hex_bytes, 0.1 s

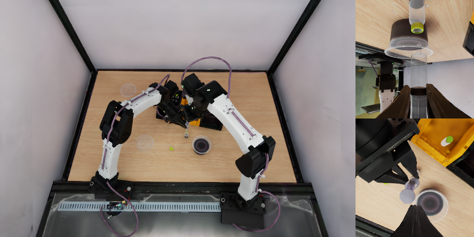R 63 735 426, -15 97 20, 91 6 41, 0. L 41 841 438, 67 61 -42, 54 -1 84, 15. Camera 968, 0 87 49, 100 0 0

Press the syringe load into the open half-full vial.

80B7FA802800800800FFF8017FB803800800800FFF
